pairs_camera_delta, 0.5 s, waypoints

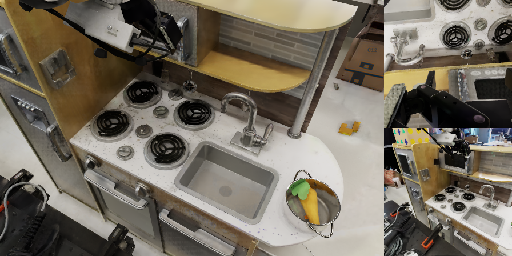R -76 -173 670, 22 36 91, -84 -41 36, 88. Camera 832, 0 -65 -76

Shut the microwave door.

done
